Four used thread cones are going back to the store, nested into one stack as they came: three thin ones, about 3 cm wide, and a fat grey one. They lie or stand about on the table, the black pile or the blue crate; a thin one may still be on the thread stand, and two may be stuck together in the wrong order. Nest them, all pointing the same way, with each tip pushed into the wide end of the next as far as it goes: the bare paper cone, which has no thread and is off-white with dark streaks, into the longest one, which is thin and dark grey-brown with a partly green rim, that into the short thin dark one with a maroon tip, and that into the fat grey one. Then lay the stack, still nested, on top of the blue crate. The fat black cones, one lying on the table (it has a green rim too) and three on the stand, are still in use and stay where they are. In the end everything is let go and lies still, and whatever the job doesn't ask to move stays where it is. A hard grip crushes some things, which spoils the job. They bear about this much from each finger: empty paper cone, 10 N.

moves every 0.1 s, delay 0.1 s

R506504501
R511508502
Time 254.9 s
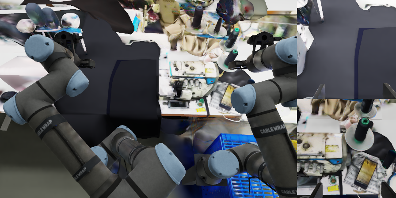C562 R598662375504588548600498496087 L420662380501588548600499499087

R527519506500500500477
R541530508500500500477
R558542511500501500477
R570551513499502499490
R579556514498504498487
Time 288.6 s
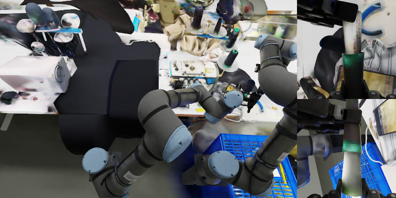C562 R648728369452556433534583545032 L627735381548573549480563425027

R501496506500501501522 L503498497
R505488516502498501522 L504498497500502500490
R509482524503496500522 L504499496500503500490
R510469537509486500521 L507500495500511505490
R509459549514477499509 L511501493501519509490
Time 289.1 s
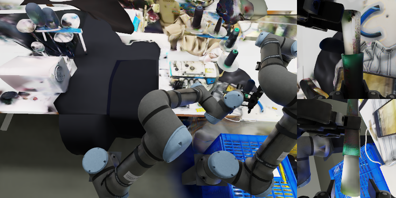C562 R649725372452557433533582547054 L628735380549573548479563425027

R500449560522465499509 L516501489502532515490
R491443567528456499509 L520500486503544519490
R482438572532450499500 L520499484503554520490
R475436575534446499500 L519498484504560520490
R471436579535444499500 L516497485504565516490
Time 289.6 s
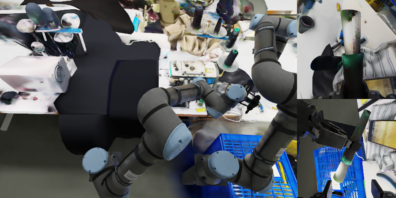C562 R649711389478573435512568573063 L633735376551580532445559441027

R468437581536443499500 L513497487504568512490
R465438585537442499500 L509497492505570506490
R463440587538441498500 L507497496505571500490
R461444588538441498500 L505498502504567494490
R459446589538441498500 L503499506504563490490
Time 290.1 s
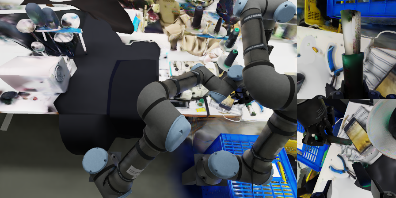C562 R641693414510593465464536586063 L637734373553585498415553496027

R456450589537442498500 L502501509503551489490
R454453589536443498500 L501502509502539490490
R451458589536443498500 L500502508501525493490
R448462588536443498500 L500502505500515495490
R446470587536443498500 L499502504500508498490
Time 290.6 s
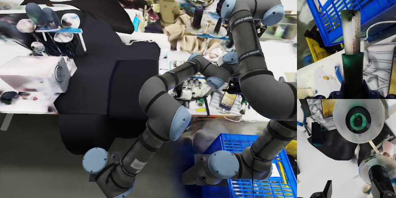C562 R629679441520597513419509558063 L638733375553580473429560538027

R446477586537443498500 L499502502500504499490
R452490578533449498500 L499502502
R458501571530455498500 L499503501
R470510555522467498500 L499502501
R480515541515477499500 L500502501
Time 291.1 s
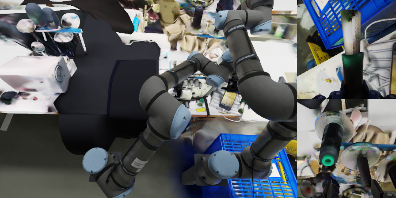C562 R615674466503585553400499507063 L638734375553579471433561542027

R488513526509486499500
R494510515504493500500
R497507508502496500500
R499505504
R500504502
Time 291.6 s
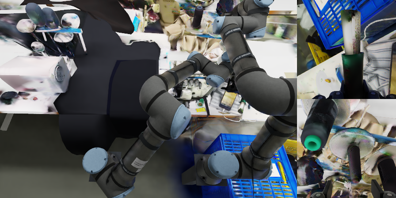C562 R611676474495579562400500491063 L638734375553579470433561542027

R500503501
R501503501
R501502501
hold
hold
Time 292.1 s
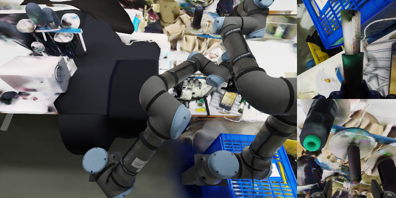C562 R611677475494579562400500491063 L638734375553580471432561542027

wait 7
R497505503
R495510507
R491522516
R486534523
R486540528500500499500
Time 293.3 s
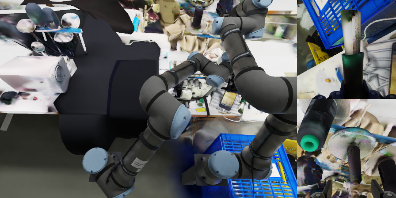C562 R611679476494579562400500491063 L638734375553579471432561542027

R487543531
R490538528500500499460
R493532524500500499460
R495523517500500500460
R497515511
